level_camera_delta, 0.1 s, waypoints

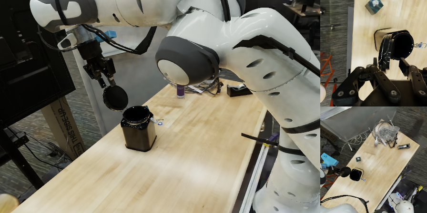R -226 335 638, 27 96 -12, 85 -29 -44, 48. Camera 599, -4 58 81, 100 6 0

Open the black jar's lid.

R490517504503501508508
